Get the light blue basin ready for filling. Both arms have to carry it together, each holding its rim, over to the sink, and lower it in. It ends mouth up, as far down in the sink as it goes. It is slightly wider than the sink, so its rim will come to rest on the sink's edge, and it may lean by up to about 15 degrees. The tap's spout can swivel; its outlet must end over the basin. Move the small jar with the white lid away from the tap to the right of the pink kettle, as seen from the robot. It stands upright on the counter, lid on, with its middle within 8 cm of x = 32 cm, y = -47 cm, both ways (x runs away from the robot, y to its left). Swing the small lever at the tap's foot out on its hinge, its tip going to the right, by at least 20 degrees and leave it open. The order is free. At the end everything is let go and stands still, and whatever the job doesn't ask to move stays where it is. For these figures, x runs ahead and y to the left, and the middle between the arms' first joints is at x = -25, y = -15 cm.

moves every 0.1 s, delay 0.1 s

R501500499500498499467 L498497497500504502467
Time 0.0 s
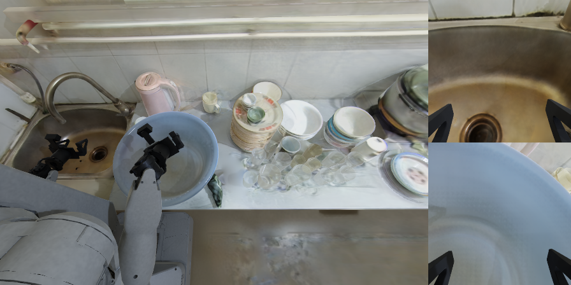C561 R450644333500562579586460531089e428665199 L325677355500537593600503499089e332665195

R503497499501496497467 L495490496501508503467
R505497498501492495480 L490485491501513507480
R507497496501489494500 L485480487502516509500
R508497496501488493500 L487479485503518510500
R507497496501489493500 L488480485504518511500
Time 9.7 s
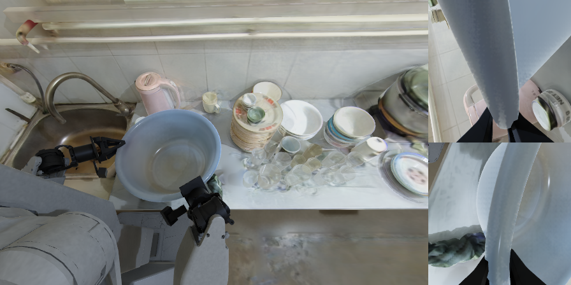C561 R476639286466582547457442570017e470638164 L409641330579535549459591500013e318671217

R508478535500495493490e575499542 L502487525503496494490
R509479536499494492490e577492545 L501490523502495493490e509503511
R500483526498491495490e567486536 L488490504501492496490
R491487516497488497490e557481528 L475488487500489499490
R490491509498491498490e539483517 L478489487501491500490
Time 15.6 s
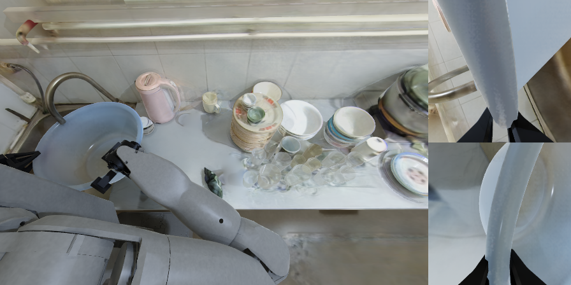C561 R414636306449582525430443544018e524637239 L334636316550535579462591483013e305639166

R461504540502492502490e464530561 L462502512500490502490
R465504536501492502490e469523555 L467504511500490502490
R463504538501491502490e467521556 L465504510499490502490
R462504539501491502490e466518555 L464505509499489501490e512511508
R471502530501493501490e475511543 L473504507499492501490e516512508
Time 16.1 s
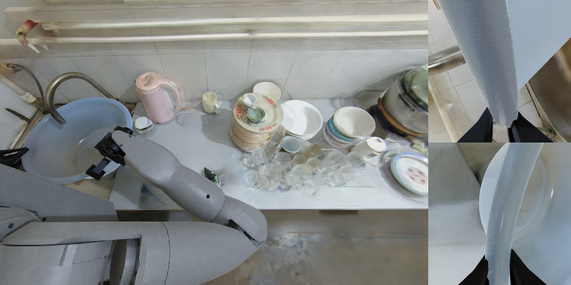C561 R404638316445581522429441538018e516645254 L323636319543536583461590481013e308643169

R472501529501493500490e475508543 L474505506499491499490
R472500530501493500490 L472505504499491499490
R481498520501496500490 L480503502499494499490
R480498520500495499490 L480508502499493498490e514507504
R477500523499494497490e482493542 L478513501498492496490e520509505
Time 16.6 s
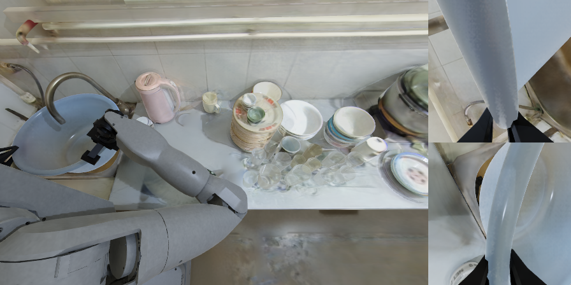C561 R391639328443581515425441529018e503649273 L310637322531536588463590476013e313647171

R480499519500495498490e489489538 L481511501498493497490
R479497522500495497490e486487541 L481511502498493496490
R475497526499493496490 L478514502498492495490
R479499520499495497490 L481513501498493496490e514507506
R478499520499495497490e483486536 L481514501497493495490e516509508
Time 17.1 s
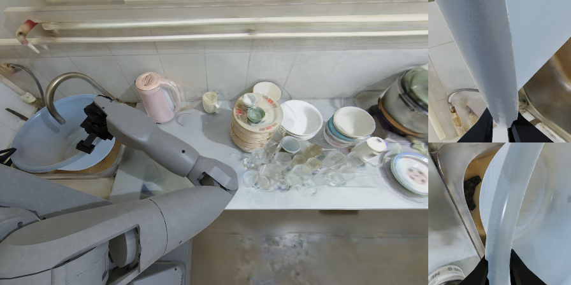C561 R382640337447584507418447522018e496645290 L302642323524537590472591470013e319650173

R476502522497494496490e484479540 L480517501496493495490
R479501520498495496490e489478538 L483514501497494495490
R476500523499494496490e481481537 L481514503498493496490
R473504525498495496490 L478517503497493495490e506507509
R477506521498496497490 L481517503497494496490
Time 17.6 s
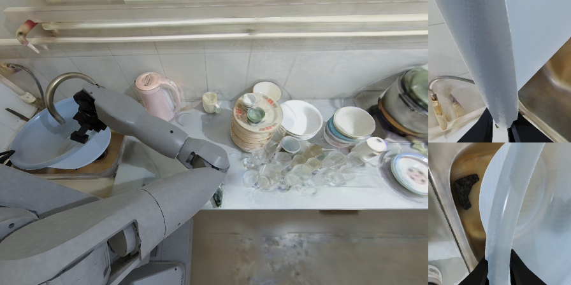C561 R373641345452588500413453517018e489639304 L295648323518539590480591464013e323652176

R479514515497497500490e487490517 L482518504496496499490
R481523515495499502490e493492511 L482519505495497501490
R482525516495499503490 L482520506494498501490
R487528514496500504490 L486517507495499503490
R489532511496500506490 L488518507495499505490e495506510
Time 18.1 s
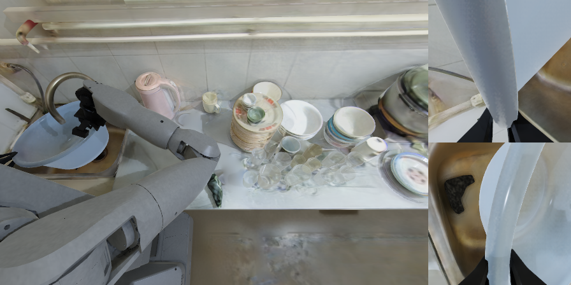C561 R364651352452587491413454515018e482637310 L287656326514545588483589457013e322655180

R492535509495500507490 L492520506495499506490e498506510
R494537507495501506490 L495523506495499505490
R495538506496501506490 L495524504495499505490
R495537507496501506490 L494523504495499505490
R495535504497501504490 L494527502496499503490
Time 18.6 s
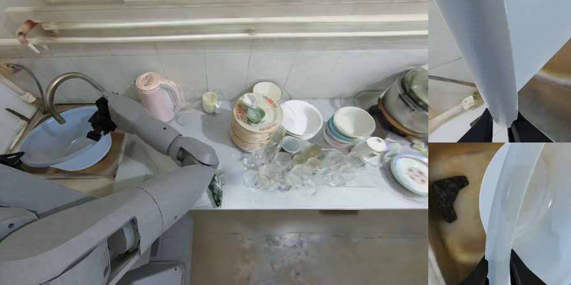C561 R362668356444582486417447518018e481643305 L286664329509551585475584452013e321658184

R496531502 L495529500
R498526502 L496527498
R498518501 L496520497
R498516500 L496518496
R497515500 L496518496
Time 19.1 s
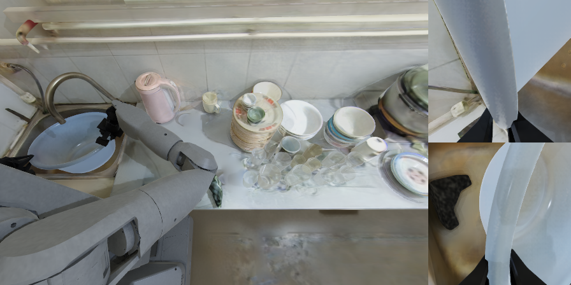C561 R362680357442580484418445519018e480647301 L285674330508553584473583451013e322658184

R497514500e495508493 L496517496
R498512500e495507493 L497515496
R497511499 L497512496
R497507500 L497510496
R497506501 L497510497
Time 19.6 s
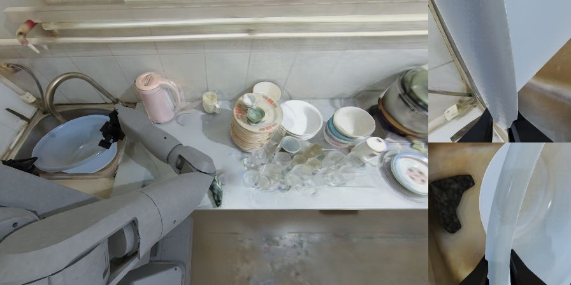C561 R362685356442580484418445519018e479649299 L285679330508553584473582450013e322658184

R498508501 L496511496
R498509500 L497512496
R497507500 L497509496
R497503500 L497507496
R497502501 L496505497
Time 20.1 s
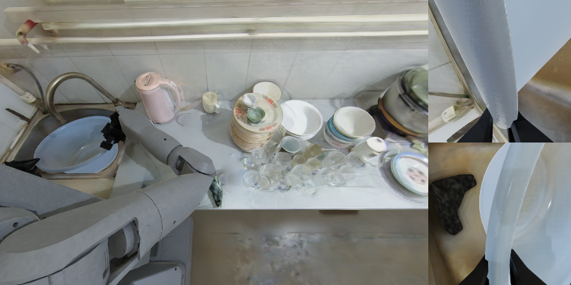C561 R362688356443580484418445519018e478650298 L285681330508553584473582450013e323658183

R498502501 L496504497
R497501501 L497504497
R497501501 L496504497
R498501501 L497504497
R498500502 L497503498
R499499502 L498502498
L498501499
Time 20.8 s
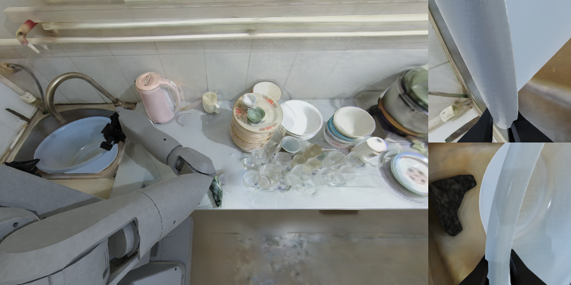C561 R361688356442580484419445519018e478650298 L285682329508554584473582450013e323657183

L498501499
L499501499
L499501499
hold
R500500500500500501521 L499501500500500501526
R500500500500500501521 L499501500500500501526
R499500500500500500519 L501501500500501500522
L507501500
L506501500
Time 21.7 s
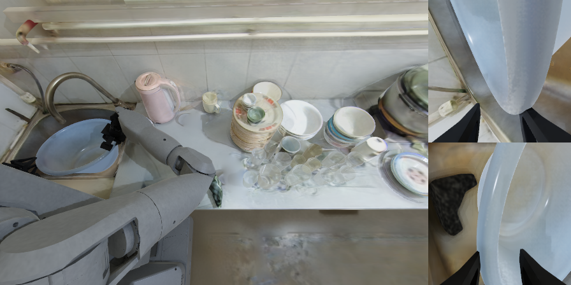C561 R361689356443581484418445519037e478650298 L282682329505554584473582450037e323657183

L504501500
L503500501
R504492501 L502495496
R507485502 L501490491
R509482504502500498500 L500481483
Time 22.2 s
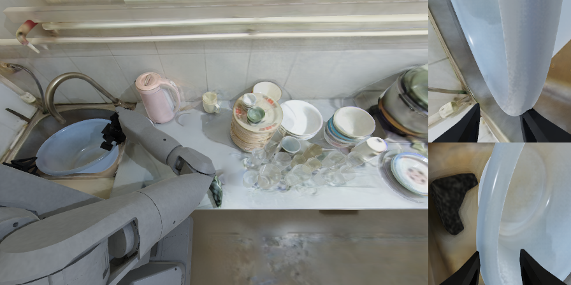C561 R362688355443581484418446519037e478649298 L283681328507553584473582450037e323657182

R508477509506500496500 L498476477
R503482511510501491500 L501473480
R498489511513501487500 L507475487
R494492509513500486463 L508478494
R488490506513499488463 L506481498
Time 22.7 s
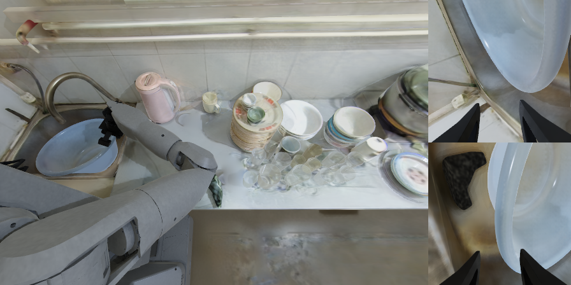C561 R365682361455589497411456515031e479646303 L285669321507553585473583451038e324653176

R487486513514500488477 L501491498
R490485520514501487500 L499497499e506503503
R491482527512501489500 Le507504504
R492481533511501491500 L498502499
R497485534508501493500
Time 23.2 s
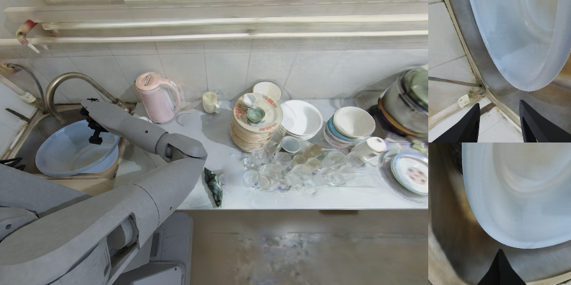C561 R361676369474595518404473507000e471642311 L287665321508553585473583451038e325653176

R499488531505500495500
R500490527503500496500
R501492526503501497500
R506495519502500498500
R512498513
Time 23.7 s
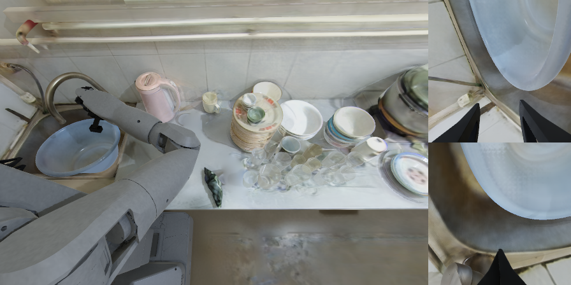C561 R361671383482595525402479507000e466637317 L286665321507553585473583451038e325653176

R519501507
R525504504
R520504502
R517504500
R515503500e513496499
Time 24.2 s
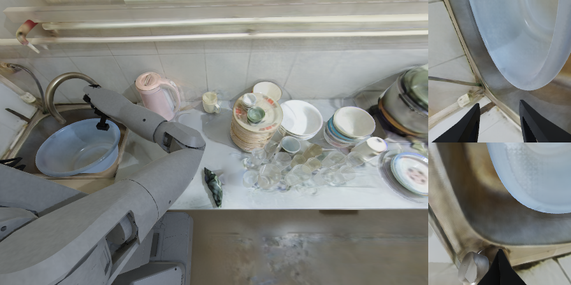C561 R367672385481595525402479506000e470635317 L286665321507553584473583450038e325653176

R516503501e514495499
R516503502
R512501501
R510501500
R510502500
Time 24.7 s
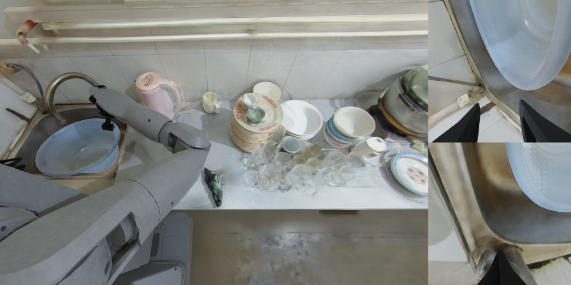C561 R373673386482595526402479506000e475634316 L286665321507553584473583450038e326653176

R511502500
R510502500
R506502500
R503502499
R502501499
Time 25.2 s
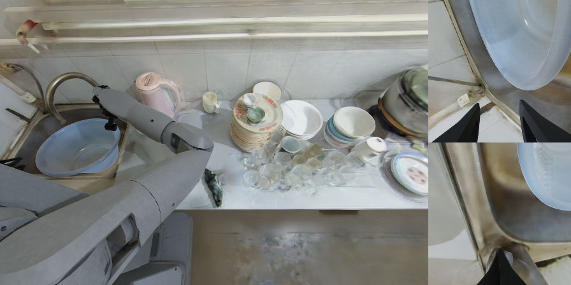C561 R375673386482595526402480506000e477634315 L286665321507553584473583450038e326653176

R502501499
R502501499
R502501499
R502501499
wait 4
R500492499
R499484497
R501471495500500499540
R502461494501501499540
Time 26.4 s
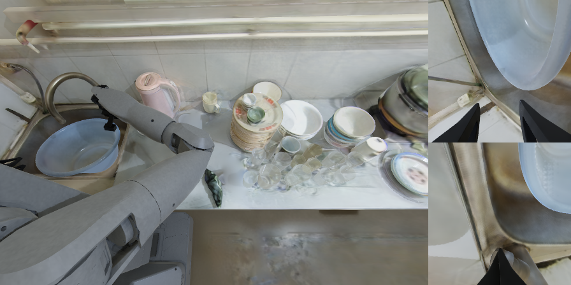C561 R376671383483596524402481506004e478633316 L286665321507553584473583450038e326653176

R514460493501502498540
R526467491500502498540
R533477490500501498540e534476500
R534484491500501499534e538474499
R525487498501501499518
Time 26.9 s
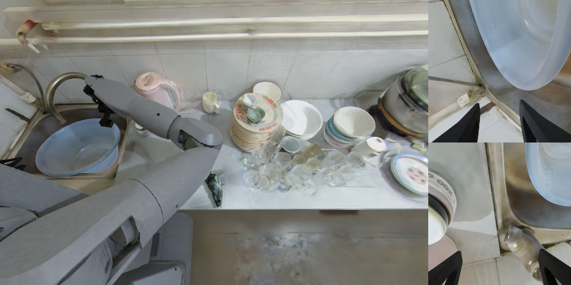C561 R385656377487596523401485508078e486627316 L286665321507553584473583450038e326653176

R526492499501502499507
R526500493500502498500
R522502491e523483496
R521508493498503496500e519481499
R516506495498503495500
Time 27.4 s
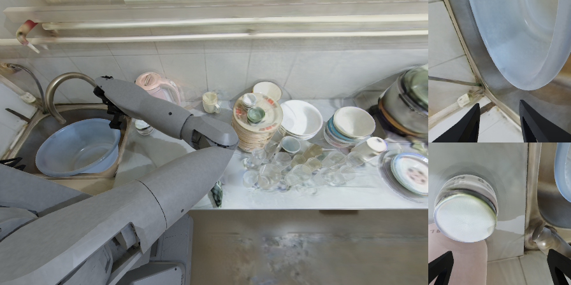C561 R398656373492597522401489511089e498621314 L286665321507553584473583450038e326653176

R513502498500502496500
R508504496499501497500
R508506496499502497500e507484504
R504504498e507481507
R503498502501501499500
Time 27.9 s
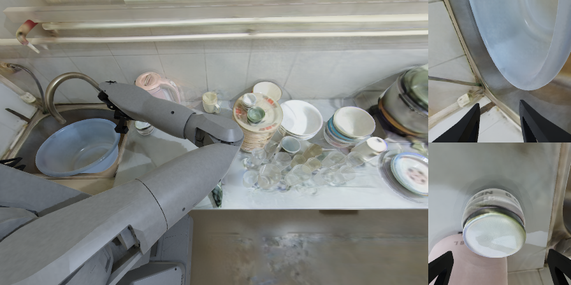C561 R404661370500598518401497514089e502616314 L286665321507553584473583450038e326653176

R503493505501502499500
R502500500
R503504498499501498500e503485506
R503505498499502498500e503482508
R502499502
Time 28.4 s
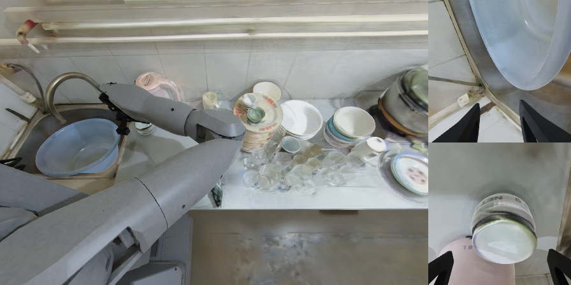C561 R406663368504599517401501516089e503612315 L286665321507553584473583450038e326653176

R499492507
R498495505
R498498503
R498499502
R498499502
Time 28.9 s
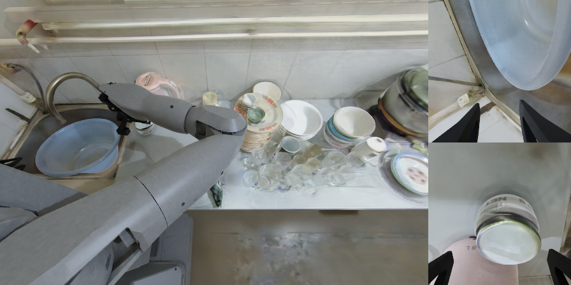C561 R407662369505598517401502517089e504609317 L286665321507553584473583450038e326653176

hold
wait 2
R497508502
R495516504
R497521506
R498524502e496500503
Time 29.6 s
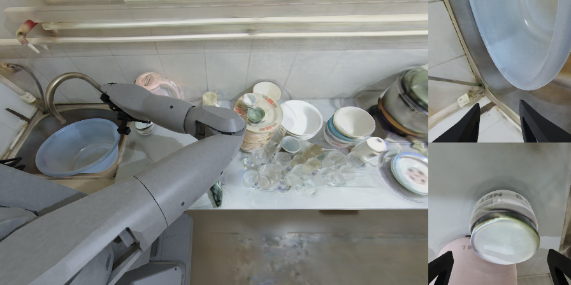C561 R406664371504598518402500518089e503610317 L286665321507553584473583450038e326653176

R499521500e498498503
R501512503
R499505507
R499506505
R499508502
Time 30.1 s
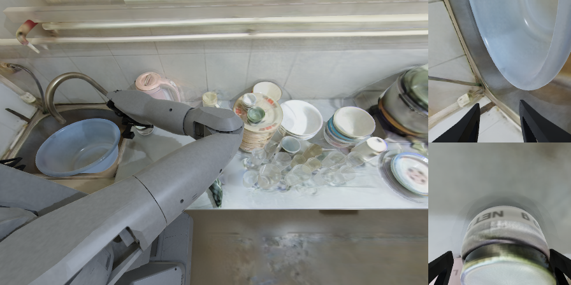C561 R406672371504598517402501517089e503610317 L286665321507553584473583450038e326653176

R499508501
R499509501e498498503
R499509500e497497503
R499506501
R498500503501500500494
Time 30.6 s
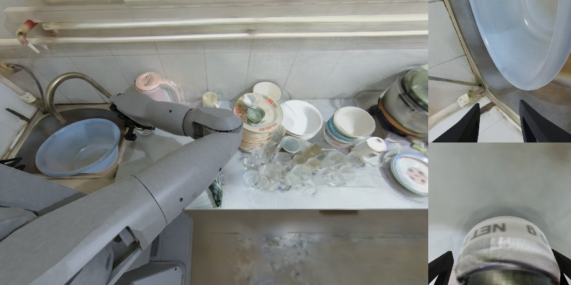C561 R407677371504598517401501517089e502611317 L286665321507553584473583450038e326653176

R498499502500500500494
R498498501500499500489
R499499501500499500489
R499499502501500500489
R499499501501500499490
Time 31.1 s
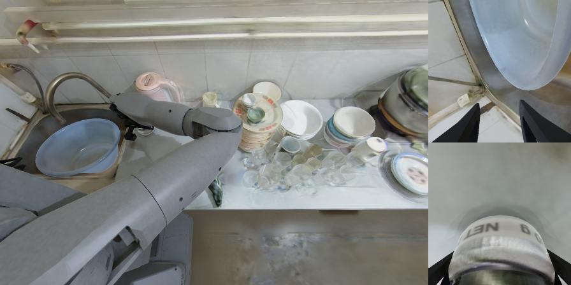C561 R406677372504598517401501517079e502611317 L286665321507553584473583450038e326653176

R499499501500500500494
R499499501500500500494
R500499501500500500494
R500499500500500500504
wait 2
R502489498
R505479496
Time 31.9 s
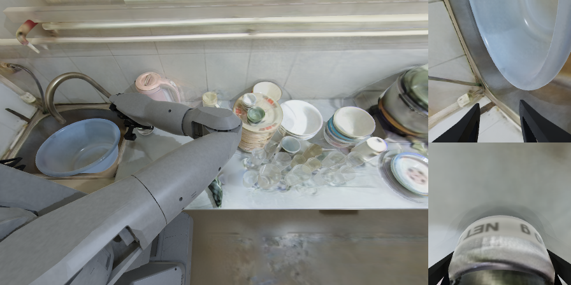C561 R406677372504598517401501517079e503610317 L286665321507553584473583450038e326653176

R517479490
R529485486
R538494481
R526499488
R526500492
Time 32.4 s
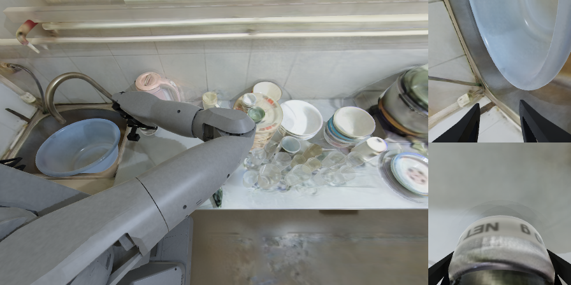C561 R416670366504598517402501517079e511606312 L286665321507553584473583450038e326653176

R529500494
R538499493
R532500497
R530501503
R529500506
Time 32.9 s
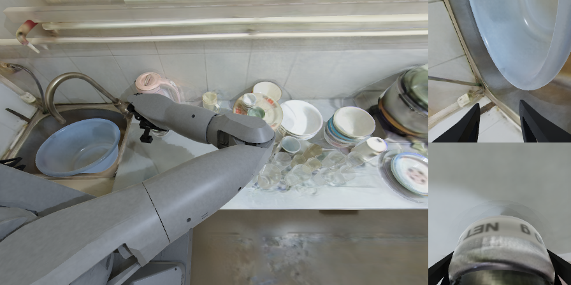C561 R429670364505598517402502517079e521602303 L286665321507553584473583450038e326653176

R536500508
R532499507
R529498511
R530497514
R535497516
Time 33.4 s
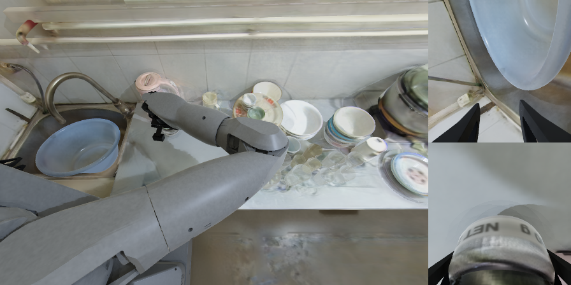C561 R441671367504599516401501516079e527600297 L286665321507553584473583450038e326653176

R529497512e509499487
R530499513e508500487
R531501512
R534504511
R529502509
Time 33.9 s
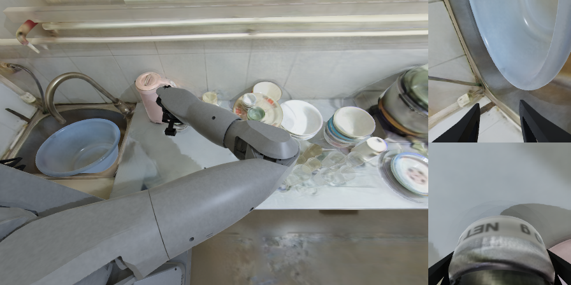C561 R454670373502599517401500515079e531598292 L286665321507553584473583450038e326653176

R526502508
R521502507
R520503506
R519503505
R515502504
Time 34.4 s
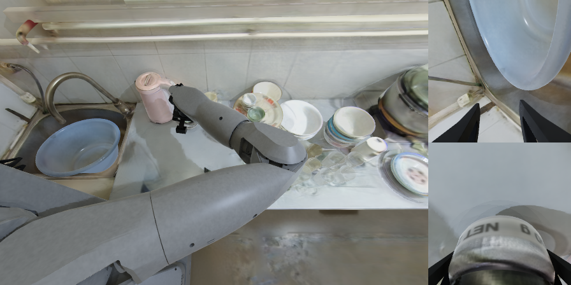C561 R464672377503599517401501516079e533596288 L286665321507553584473583450038e326653176

R508504501
R505507501
R504508500
R504509499
R504508500
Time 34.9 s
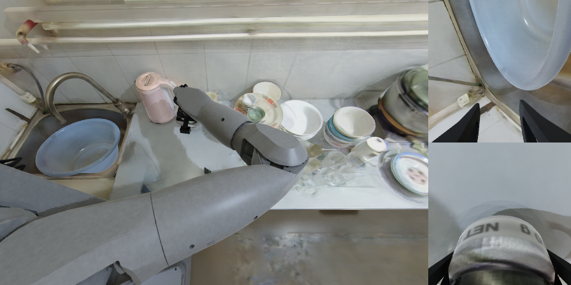C561 R468674378504598517401501517079e534597287 L286665321507553584473583450038e326653176

R503508499
R502508499
R501505499
R501503499
hold
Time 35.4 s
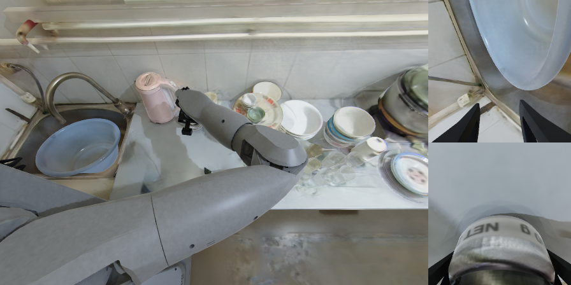C561 R469677377504599517401501517079e534597287 L286665321507553584473583450038e326653176

hold
R500500500500500500514
R500500500500500500512
R500500500500500500509
hold
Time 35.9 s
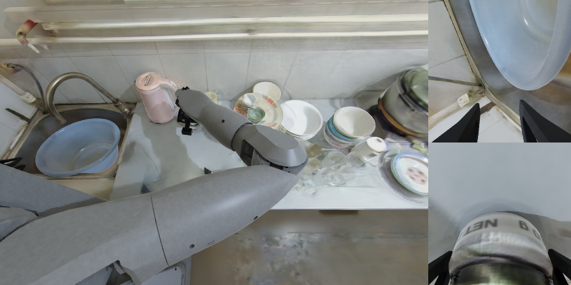C561 R469676377504598517401501517089e534597287 L286665321507553584473583450038e326653176

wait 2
R500490498
R499479496
R500463494
R500453493
R502458494
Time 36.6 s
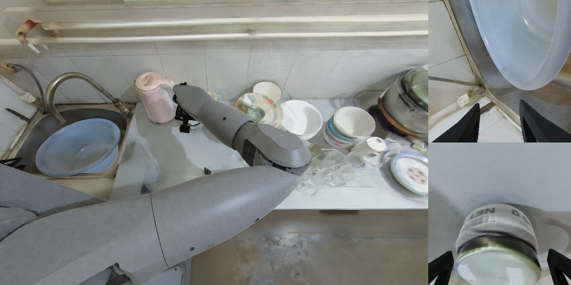C561 R468668376504599517401501517089e535595286 L286665321507553584473583450038e326653176

R502468496
R502484497
R502495497
R502501497
R501502497
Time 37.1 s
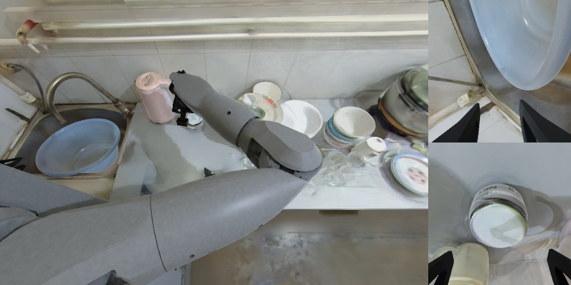C561 R468656376504598519401501517089e537590285 L286665321507553584473583450038e326653176

R501502497
R501502497
R501501497
R501501498
hold
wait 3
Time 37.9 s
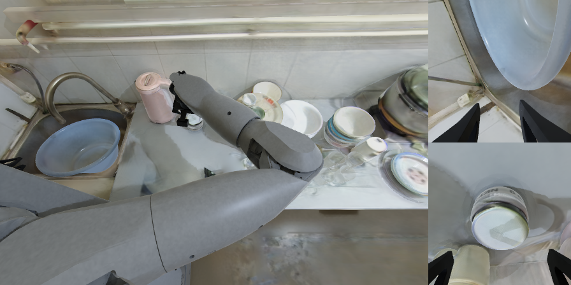C561 R468656375504598518401501517089e537590284 L286665321507553584473583450038e326653176

hold
hold
hold
hold
hold
